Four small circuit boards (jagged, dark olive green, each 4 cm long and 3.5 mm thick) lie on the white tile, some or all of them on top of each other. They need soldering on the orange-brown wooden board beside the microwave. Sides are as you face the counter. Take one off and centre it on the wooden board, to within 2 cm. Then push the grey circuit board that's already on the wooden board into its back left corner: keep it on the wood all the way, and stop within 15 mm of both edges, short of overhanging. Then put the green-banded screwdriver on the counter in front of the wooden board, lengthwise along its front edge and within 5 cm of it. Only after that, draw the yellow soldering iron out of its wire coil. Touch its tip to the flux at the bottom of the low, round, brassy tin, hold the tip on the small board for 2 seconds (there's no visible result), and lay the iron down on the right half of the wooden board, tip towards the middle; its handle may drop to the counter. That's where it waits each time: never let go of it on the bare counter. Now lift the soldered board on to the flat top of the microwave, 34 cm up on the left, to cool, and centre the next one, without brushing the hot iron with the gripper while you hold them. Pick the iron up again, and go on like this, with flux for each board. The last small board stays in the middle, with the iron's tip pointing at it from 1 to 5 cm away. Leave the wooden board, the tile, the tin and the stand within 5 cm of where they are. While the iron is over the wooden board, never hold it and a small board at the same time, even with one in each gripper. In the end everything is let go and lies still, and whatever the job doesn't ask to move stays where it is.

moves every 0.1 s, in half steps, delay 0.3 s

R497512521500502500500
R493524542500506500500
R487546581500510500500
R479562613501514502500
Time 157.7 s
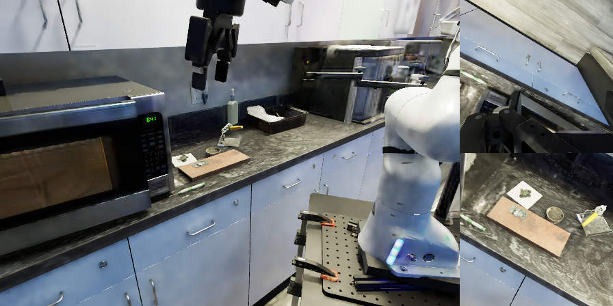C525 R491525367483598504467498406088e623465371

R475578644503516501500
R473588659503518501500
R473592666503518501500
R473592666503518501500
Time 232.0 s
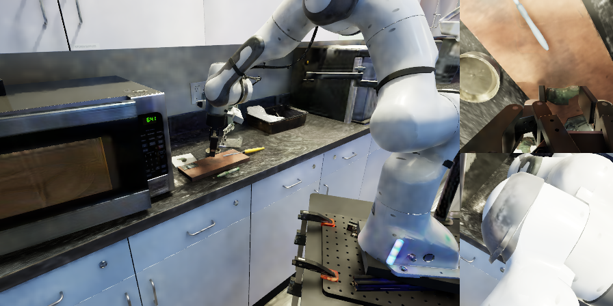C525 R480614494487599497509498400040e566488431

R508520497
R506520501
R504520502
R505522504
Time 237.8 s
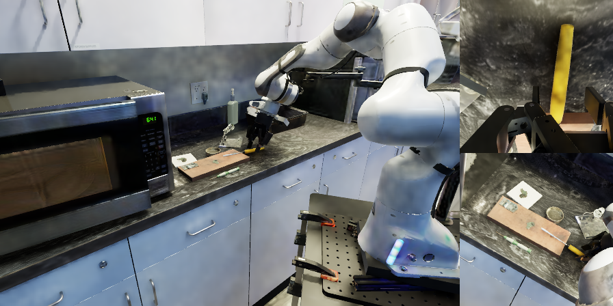C525 R522623523465590473562501422052e596502451

R502498499
R503496498
R503498498
R503498498
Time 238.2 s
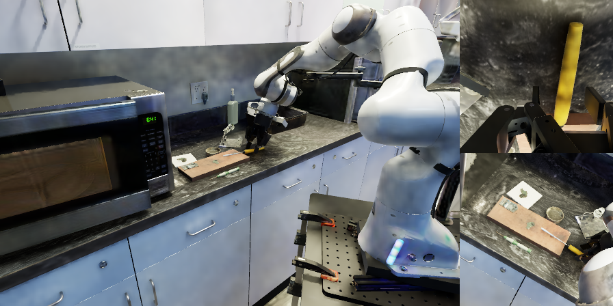C525 R520624523464589472562500422052e596504452

R503498498
R503496498
R503496498
R503496498
R503496498500500500460
R503496498500500500460
R503496498500500500460
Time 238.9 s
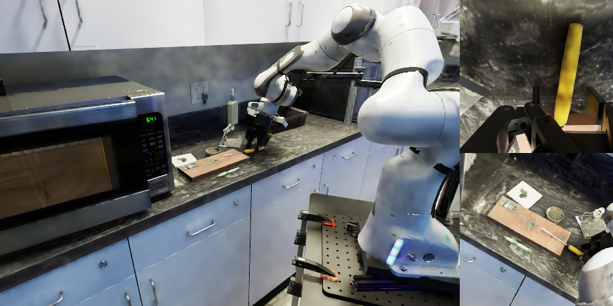C525 R520624523464589472562500422052e596504452

R502498496500500500462
R502498496500500500472
R502500496500500500482
R502500496500500500485
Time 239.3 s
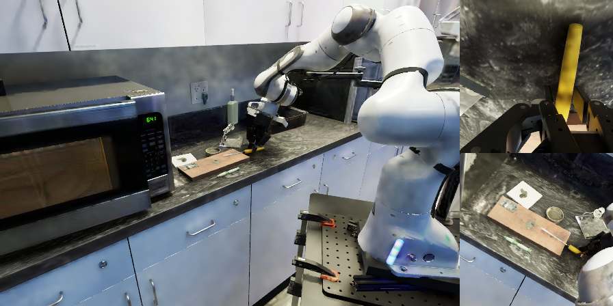C525 R520623523464589472562500422024e596504452

R502500496500500500485
R501500494500500500485
R502500496
hold
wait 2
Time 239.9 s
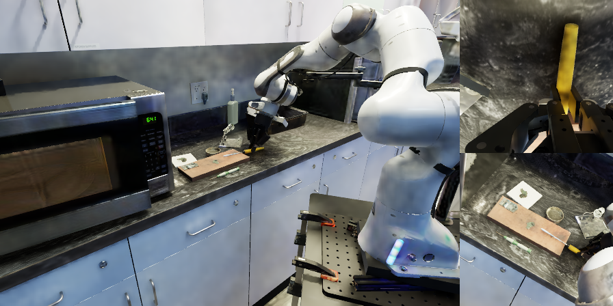C525 R521623523464589472562500422016e596504452

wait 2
R499480503501502497490
R499460503502504496490
R499434506507516481490
R497414507512526466490
R492404503515538453490
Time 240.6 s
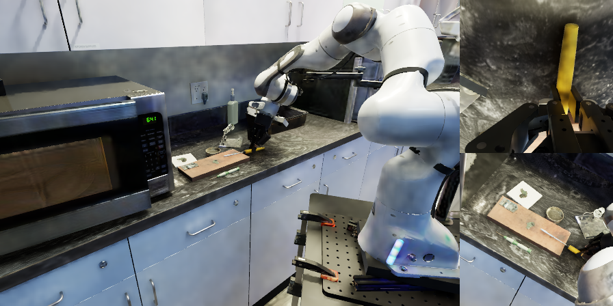C525 R521623523464589472562500422016e595502451

R487404501520544442490
R479410497524548437490
R476418496524550437490
R473432495524548440490
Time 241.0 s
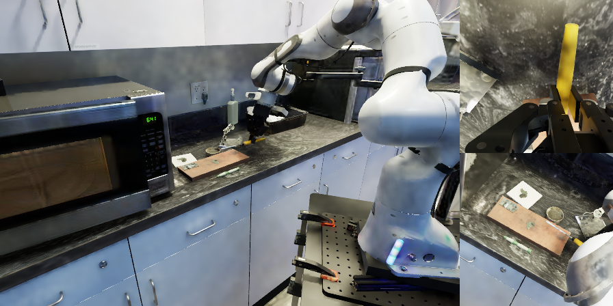C525 R520612525472594479553497415016e591495446

R471446499523546443490
R469462508521542451490
R465476515518538458490
R468496520515532464490
